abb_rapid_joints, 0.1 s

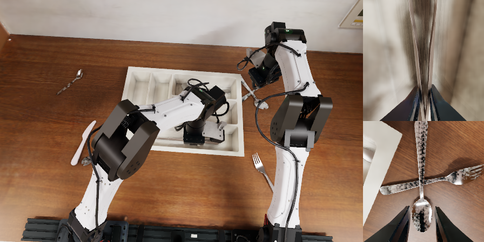R joints 0 146 141 -79 0 -30, 516 -254 76, 9 0 -100, 49 -87 5, 30. L joints -43 127 96 -59 0 49, 311 -27 17, -4 1 -100, -100 0 4, 13. Camera -6 7 794, 45 1 -90, 6 -100 2
T_ROB_R: MoveAbsJ [0.0,145.6,141.1,-79.0,0.4,-30.2], vmax, fine, tool0;
T_ROB_R: g_MoveTo 30.2;
T_ROB_L: MoveAbsJ [-42.6,127.0,95.7,-58.8,-0.3,48.7], vmax, fine, tool0;
T_ROB_L: g_MoveTo 13.0;

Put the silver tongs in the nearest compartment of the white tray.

T_ROB_R: MoveAbsJ [-0.1,145.8,141.2,-79.0,0.6,-30.1], vmax, fine, tool0;
T_ROB_R: g_MoveTo 31.2;
T_ROB_L: MoveAbsJ [-42.5,126.4,96.2,-59.0,-0.8,48.6], vmax, fine, tool0;
T_ROB_L: g_MoveTo 0.0;
